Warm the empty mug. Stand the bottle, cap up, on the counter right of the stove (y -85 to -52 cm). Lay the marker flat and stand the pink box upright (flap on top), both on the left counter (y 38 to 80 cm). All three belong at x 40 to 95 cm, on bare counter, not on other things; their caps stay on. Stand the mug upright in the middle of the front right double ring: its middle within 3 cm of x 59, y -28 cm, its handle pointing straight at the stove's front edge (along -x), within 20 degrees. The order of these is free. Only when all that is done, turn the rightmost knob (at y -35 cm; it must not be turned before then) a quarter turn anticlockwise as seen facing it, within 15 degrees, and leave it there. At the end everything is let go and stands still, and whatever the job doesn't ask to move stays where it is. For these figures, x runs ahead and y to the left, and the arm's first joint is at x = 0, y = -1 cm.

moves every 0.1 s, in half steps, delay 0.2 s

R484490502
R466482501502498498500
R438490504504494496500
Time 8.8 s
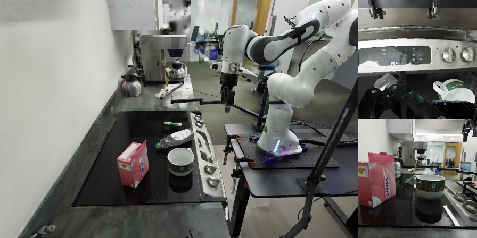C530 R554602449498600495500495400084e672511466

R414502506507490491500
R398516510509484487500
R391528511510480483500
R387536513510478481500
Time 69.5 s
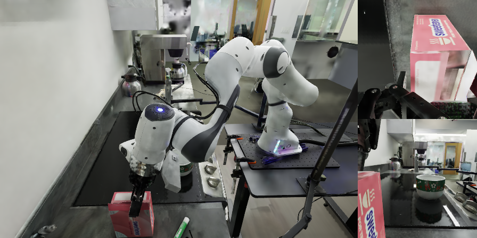C530 R465635347473596501504502400084e569539424

R512458501
R522424502
R535400505
R542402514
R546416522503500494500
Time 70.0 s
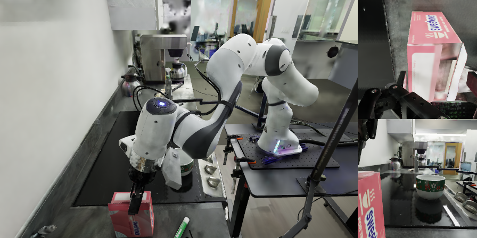C530 R465629346471596500504501400084e570537425

R559450546503494492492
R567478568505488487492
R566494576505486487493
R565502586505480485487
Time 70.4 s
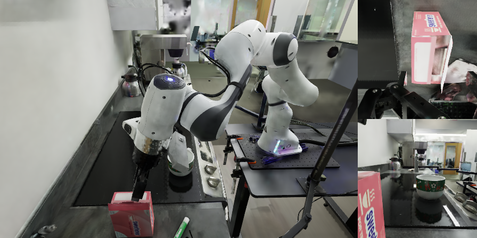C530 R470616348471596500505502400079e575529428

R567506588505474485487
R569508590504470483487
R571512589502470484480
R571512589503470486488
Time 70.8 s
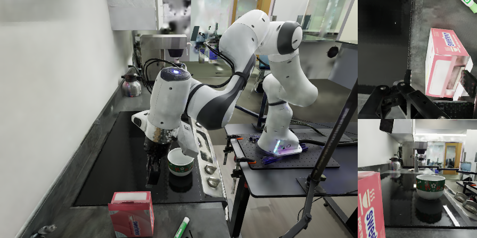C530 R477616358475597502512505401070e579521433

R571514587503468486489
R571518585501468486490
R569520584501468486492
R566522582499468486493
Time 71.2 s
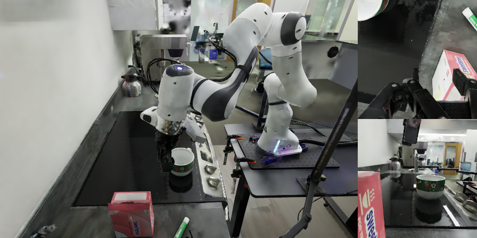C530 R487619372483599502529507405049e585514441

R566518582499468486500
R568512580499468488500
R568508580499468488500
R566506578497470490500
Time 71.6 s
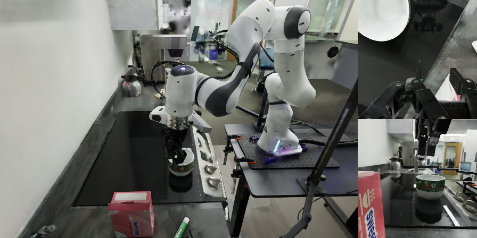C530 R494623383490599502542506409041e590510446

R559504571497472490500
R550502563495476492500
R541500550495480494500
R530498535496486496500
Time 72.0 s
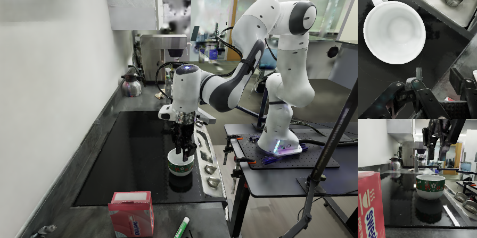C530 R503626394496600502555504417041e596506450

R523500526496490498500
R518502518494492499500
R514504515494494499500
R510502515494496501500
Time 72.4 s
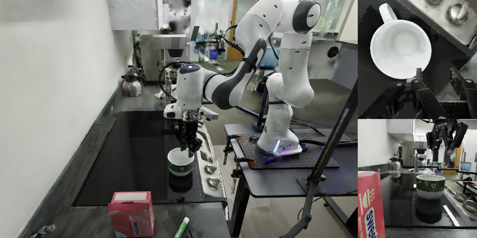C530 R509628402500600503562502422041e601504452

R507502513496496500500
R507500513496496500500
R507500511496496500500
R503498510494496501500
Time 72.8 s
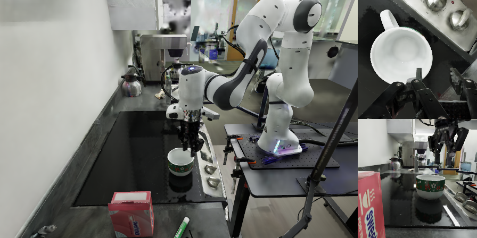C530 R511630404500600502563502423041e602503452

R501494506494498501500
R498492502
R496490500
R496490498
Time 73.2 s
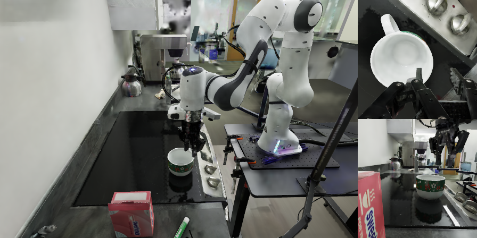C530 R513631406501600502564501423041e602503452

R494490499
R496492500
R498494500
hold
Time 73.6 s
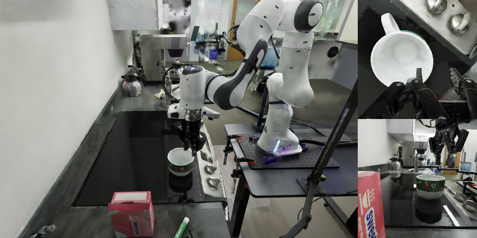C530 R512630406501600501564500423041e603503453

hold
hold
hold
hold
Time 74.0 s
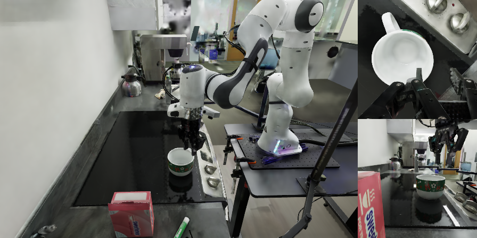C530 R512629406500600500564500423041e603503453

hold
R500526498
R500550496
R499578494
R497598494
R495594494
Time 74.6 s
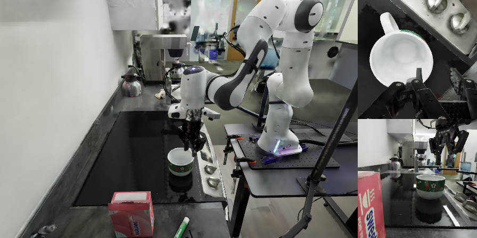C530 R513632406500600499565500424041e602503453

R492584497
R490566499
R488552501
R488540501
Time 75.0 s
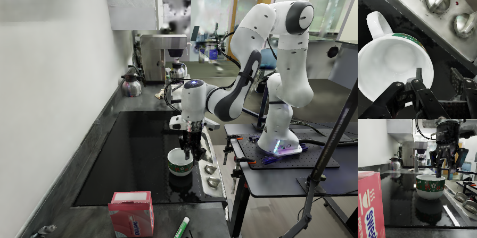C530 R514644405501600498565498424041e595506452

R488532501
R488526501
R490524501
R490520501
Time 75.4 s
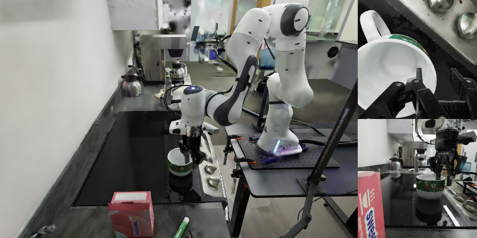C530 R514648405501600498565498424041e592508452

R490516501
R490514501
R490514501
R490512499
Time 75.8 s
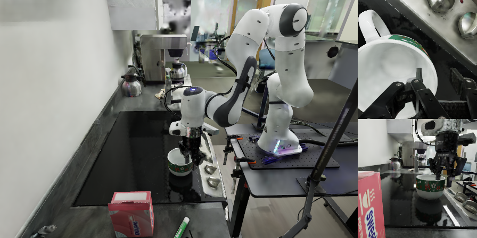C530 R514649405501600498565498424041e591508452

R491508495
R491504495502500500460
R493500495500500500460
R498498498500500500460
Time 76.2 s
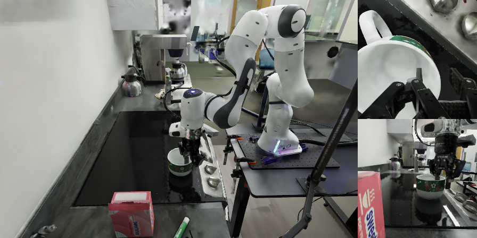C530 R513651406500600500564500423041e590509451

R500498502500500500470
R502498502500500500478
R502498502500500500487
R504500502500500500493
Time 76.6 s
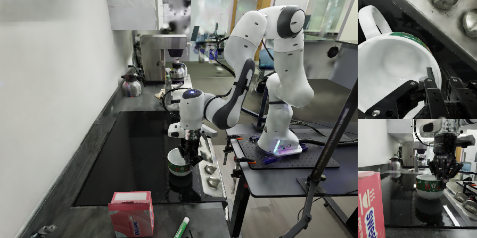C530 R512651405500600500564500423009e589509451

R506500501500500500493
R506500501500500500493
R506500501
R506500501
R506500501
R506500501
R506484501
R506468501
R506440501
R506414501
R502418500
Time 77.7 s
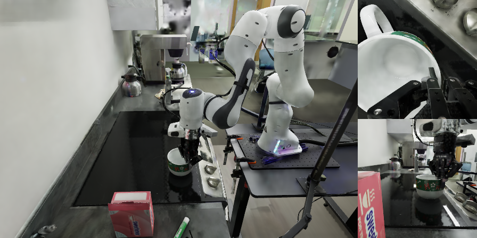C530 R512651405499600500564500423006e589509451

R500430498
R500450500
R500468500
R500478500
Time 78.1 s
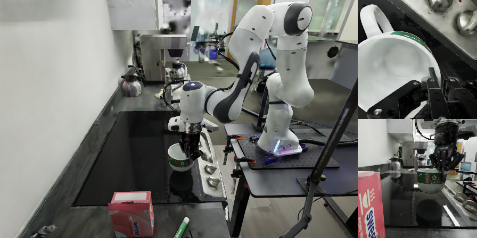C530 R512644405500600501563501422006e594507451

R498486502
R498494502
hold
hold
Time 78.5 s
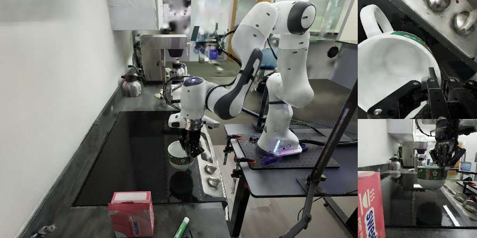C530 R513640405500600500564500423006e597505452

hold
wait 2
R490498521
R480494544500502500494
R471494571502508500494
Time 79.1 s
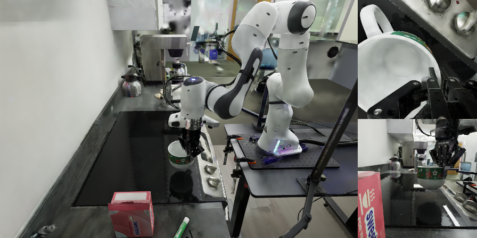C530 R513640405500600500564500424006e597505452

R466496588502514500494
R465496596502518500494
R477498571502514500494
R477500569502516500494
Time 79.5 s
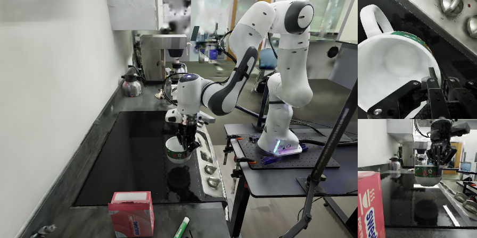C530 R509639415500600500561500421006e597505454

R477502569502520500494
R472504581502526498494
R476504567500522500494
R473504569502524500494
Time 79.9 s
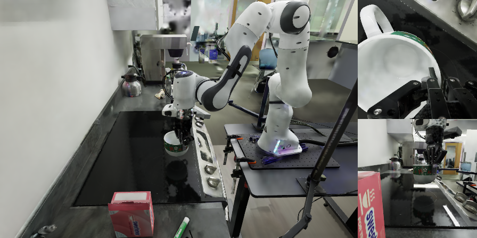C530 R505639426500600500554500416006e596505456

R469506569502526500494
R461510578502530500494
R466508562502526500494
R460512566502526500494
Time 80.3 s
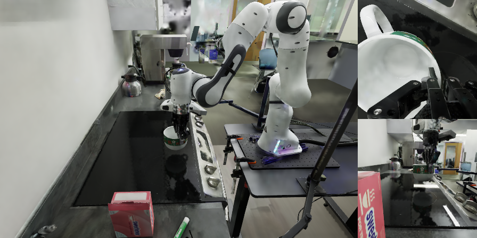C530 R503640436500600501546500411006e596505459

R458514568502528498494
R453518579502530498494
R458518562502526498494
R456518567502526498494
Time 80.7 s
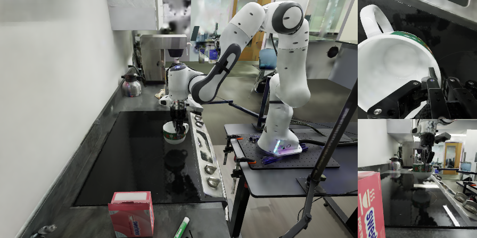C530 R499640448500600501533501406006e595506461

R455516571502528498494
R452516581502532498494
R458516564502526498494
R458516568502526498494
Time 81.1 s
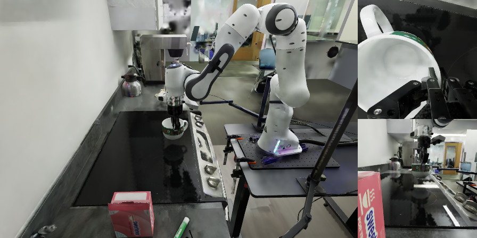C530 R495640459500600501522501402006e592507463

R457516573502528498494
R452514583502530498494
R458514568502524496494
R457514573504526496494
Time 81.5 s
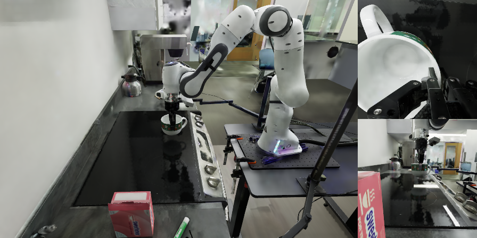C530 R491641470500600501510501400006e589509466

R455514575504528496494
R452514585504532498494
R459516570504524498494
R457516575504526498494
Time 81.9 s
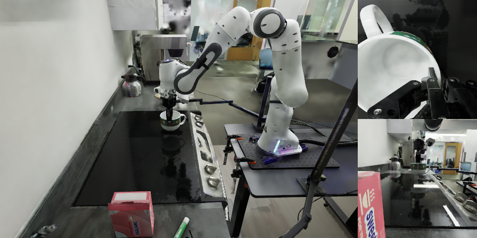C530 R487640481501600501498502400006e586510468

R455516579504528498494
R452514587504530498494
R459516572504524496494
R457518577504522496494
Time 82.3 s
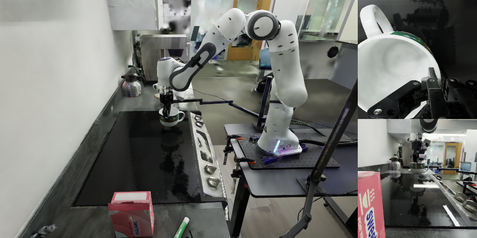C530 R483640491501600502486502401006e583513471

R457522577504520496494
R455524579504518498494
R460524568504516498494
R467538553504512496494
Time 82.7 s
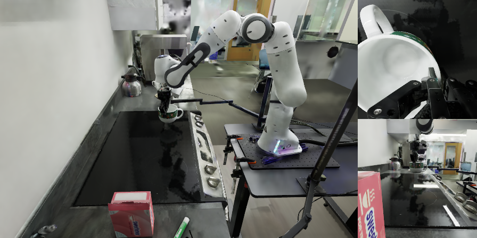C530 R479639502501600502476502403006e579516474

R474548539504508496494
R477552528504506496494
R478552524504504496494
R480540520
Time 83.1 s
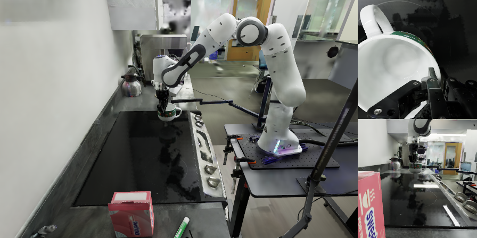C530 R476642509501600502472502404006e576519477

R482536520
R484534518
R483534516
R483538516
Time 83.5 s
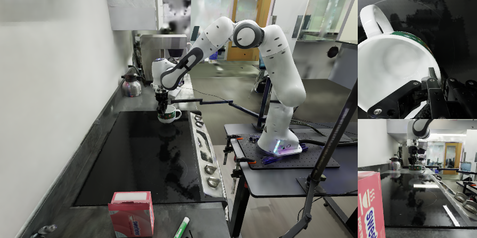C530 R476646510503600502472502404006e574522477

R483540516
R483536516
R483530516
R483524516
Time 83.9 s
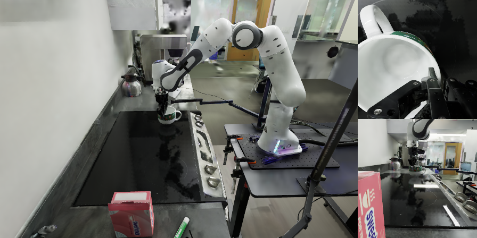C530 R476648510503600501472502404006e572523478

R483522516
R485518514
R489514509
R492508503
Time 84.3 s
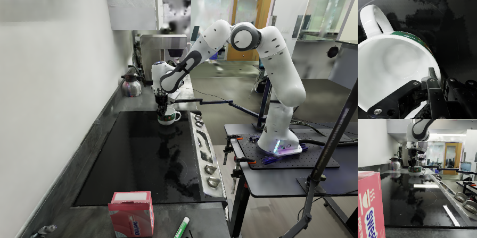C530 R475650511503600502471503404006e571524478

R498506498
R502506498
R506506499
R506506499
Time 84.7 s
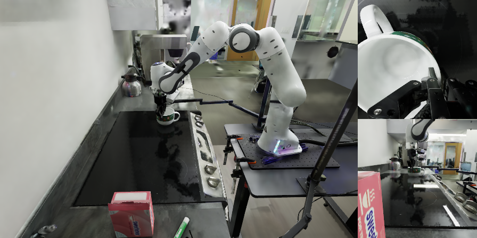C530 R473651512502600503470504405006e570525478

R506506499
R506506499
R506506499
R506506499
R506506499
R506506499
R506504499
R506504499
R506504499498500500536
R506504499498500500536
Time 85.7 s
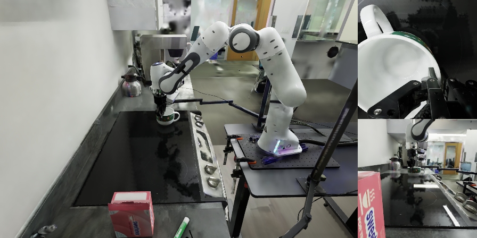C530 R473651512503600504471504405006e570525478

R506504499498500500534
R498496502500500502526
R494488503500500504518
R494486501500500502509
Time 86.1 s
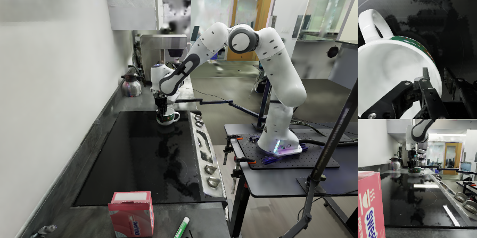C530 R475653511504600503471504405028e569526478

R496486500
R498486500
R498488500
R500492498
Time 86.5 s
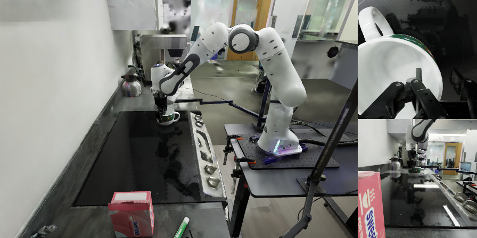C530 R474653512503600504471504405042e569526478

R502496498
R504500498
R504502498
R504502498
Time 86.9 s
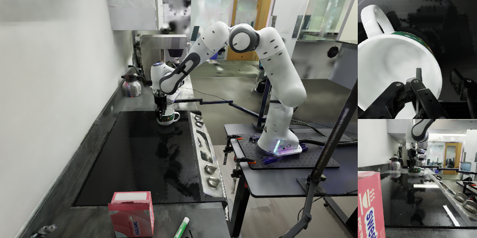C530 R473652512502600504470504405042e570525478

R502480498
R500456496
R502430498498502502500
R506410499
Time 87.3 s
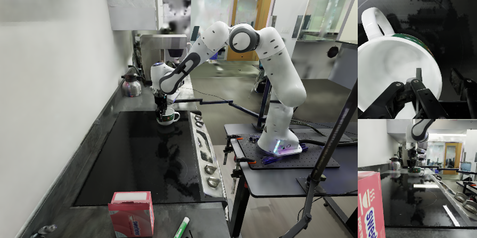C530 R474651512503600504470504405042e570525478

R529420509498518504500
R550438517499532506500
R564466520499544508500
R568486517497550510500
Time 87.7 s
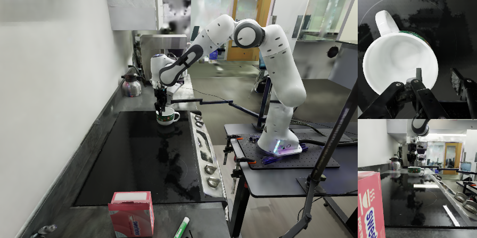C530 R474639513502600503467504406042e575520477

R560496514497552514500
R553500511498554516500
R551502509496556517500
R549500509496556517500
